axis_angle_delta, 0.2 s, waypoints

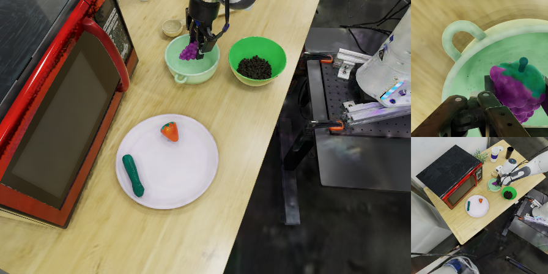R 535 -25 50, 15 11 -98, -49 87 2, 44. Camera 464 547 637, 4 -45 -89, -100 -8 0

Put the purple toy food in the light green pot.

position: 1.5 -0.2 -1.1; rotation: 0.01 -0.75 0.66 1.9; gripper: 0.5
